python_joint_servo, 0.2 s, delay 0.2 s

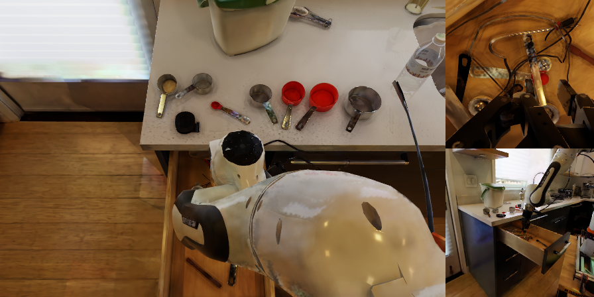R joints -7 10 11 -148 7 164 -47, 467 41 -87, 9 6 -99, -68 73 -2, 33. Camera 224 104 691, 44 -11 -89, -24 -97 0
arm.servo_j([-0.120, 0.172, 0.196, -2.584, 0.129, 2.867, -0.816])
arm.gripper.move(0.033)

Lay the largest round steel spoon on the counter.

arm.servo_j([-0.134, 0.293, 0.251, -2.500, 0.120, 2.912, -1.004])
